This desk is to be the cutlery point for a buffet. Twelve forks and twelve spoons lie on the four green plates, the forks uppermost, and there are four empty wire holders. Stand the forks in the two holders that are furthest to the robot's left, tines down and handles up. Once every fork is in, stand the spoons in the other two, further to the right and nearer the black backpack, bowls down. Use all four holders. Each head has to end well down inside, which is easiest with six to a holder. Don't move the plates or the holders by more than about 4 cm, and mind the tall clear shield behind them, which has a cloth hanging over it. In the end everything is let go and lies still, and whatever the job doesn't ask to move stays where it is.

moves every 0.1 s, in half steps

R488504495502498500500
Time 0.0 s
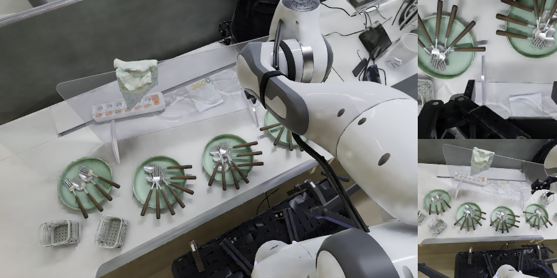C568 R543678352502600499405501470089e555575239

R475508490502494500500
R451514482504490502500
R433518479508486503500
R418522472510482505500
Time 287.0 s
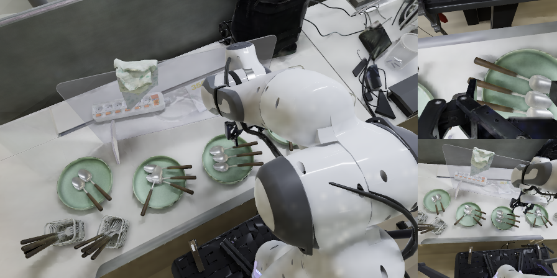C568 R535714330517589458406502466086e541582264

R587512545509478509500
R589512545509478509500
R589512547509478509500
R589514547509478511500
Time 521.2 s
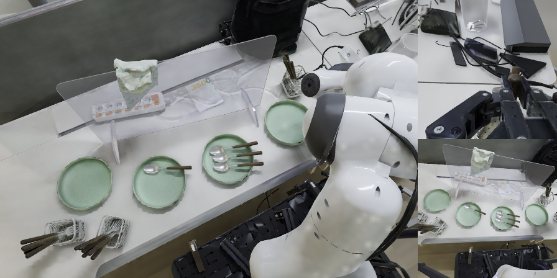C568 R638708389576552539546500411015e565595286

R507518517
R507514517
R509510519
R509510519
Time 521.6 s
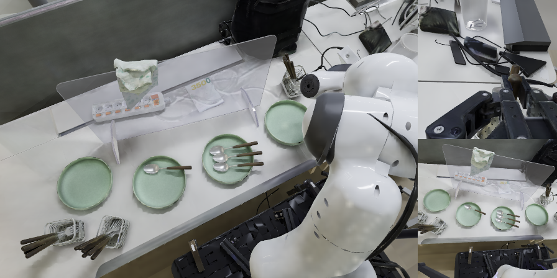C568 R638709389576552539546500411015e565595286

R509510519
R507510517
R505508514
R503504510
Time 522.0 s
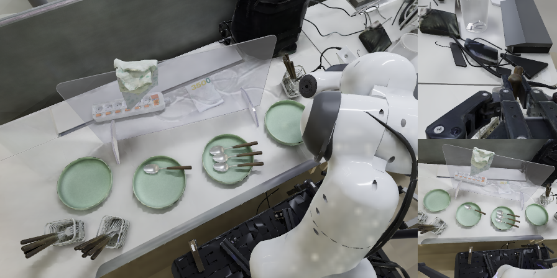C568 R639711391577550539546499411015e565597288

R502500506
R502496500
R500496498
R500496496
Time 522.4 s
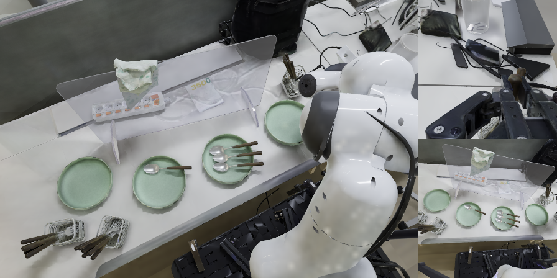C568 R639711392577550539546500411015e565598289

R500496496
R500496496
R500496496
R500496496
R500496496
R500496496
R500496496
R500496496
R500498494
R500498494
R498500494
R498500494
R498502494
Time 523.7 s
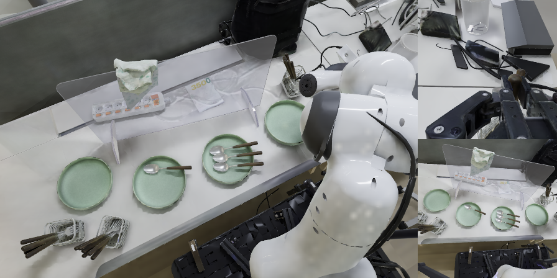C568 R640710392577550539546500411015e565598289

R498502496
hold
hold
hold
hold
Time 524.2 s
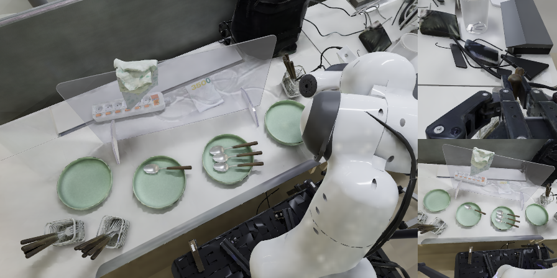C568 R639710391577550539546500411015e565597288

R498500500500500500515
R498500500500500500515
R498500500500500500515
R500500500500500500507
